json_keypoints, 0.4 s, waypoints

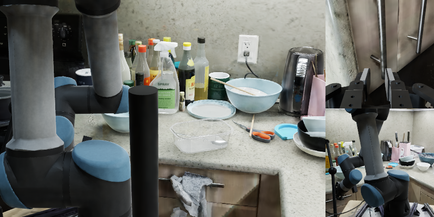R 133 420 -12, 36 65 -67, -61 -38 -70, 19. Camera -443 -673 631, 63 69 -37, 74 -67 0
{"arm": {"points": [89.7, 341.7, 68.0, 145.2, 427.0, 1.5, 121.6, 412.4, -25.6]}}

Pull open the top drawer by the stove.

{"arm": {"points": [88.5, 351.2, 35.4, 154.8, 423.4, -36.6, 132.4, 406.9, -63.4]}}
